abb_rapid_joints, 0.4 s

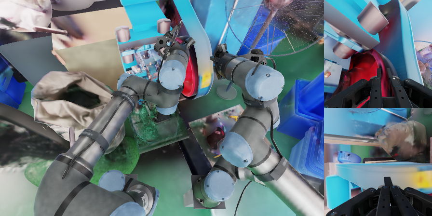R joints -40 -45 -116 -56 55 107, 412 -179 602, 86 13 -49, -47 -17 -87, 0. L joints -111 -78 -110 -12 99 -56, 509 -65 585, 92 -19 -34, 14 -66 74, 13. Camera -112 23 1055, 54 0 -84, 1 -100 1
T_ROB_R: MoveAbsJ [-40.4,-44.8,-115.8,-56.2,55.0,106.8], vmax, fine, tool0;
T_ROB_R: g_MoveTo 0.3;
T_ROB_L: MoveAbsJ [-111.4,-77.9,-110.2,-11.9,99.0,-55.9], vmax, fine, tool0;
T_ROB_L: g_MoveTo 12.7;

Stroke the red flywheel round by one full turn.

T_ROB_R: g_MoveTo 0.1;
T_ROB_L: MoveAbsJ [-112.3,-78.1,-111.2,-10.3,99.8,-55.3], vmax, fine, tool0;
T_ROB_L: g_MoveTo 12.1;
